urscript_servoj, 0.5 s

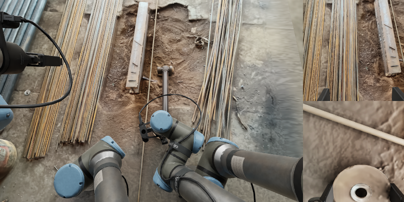R joints -25 -80 -153 -39 89 -45, 230 -75 10, 0 -1 -100, 94 34 0, 79. L joints -46 -53 -111 -86 71 41, 374 303 419, 48 -2 -88, -1 -100 2, 88. Camera 137 -55 848, 29 5 -96, 8 -100 -2
servoj([-0.4316, -1.3903, -2.6712, -0.6813, 1.5603, -0.7768]) # right
rq_move(24) # right
servoj([-0.7988, -0.9318, -1.9356, -1.4951, 1.2409, 0.7139]) # left
rq_move(0) # left

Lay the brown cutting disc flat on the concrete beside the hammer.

servoj([-0.4319, -1.4132, -2.6778, -0.6533, 1.5601, -0.7776]) # right
rq_move(141) # right
